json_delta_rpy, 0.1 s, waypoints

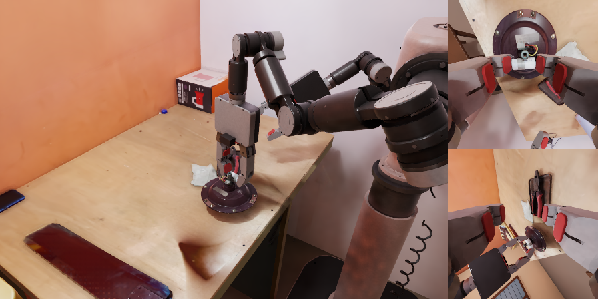R 481 -7 170, 63 53 -57, -59 -16 -79, 89. L 444 243 105, -1 1 -100, 96 -27 -1, 50. Camera 9 976 752, 46 -71 -54, -84 -55 1

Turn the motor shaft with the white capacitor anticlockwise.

{"right": {"position": {"x": 0.0, "y": -0.1, "z": 0.0}, "rotation": {"roll": -0.3, "pitch": 0.0, "yaw": 0.3}}, "left": {"position": {"x": 0.4, "y": 1.0, "z": 0.1}, "rotation": {"roll": 0.0, "pitch": 0.0, "yaw": 5.7}, "grip": 0.46}}
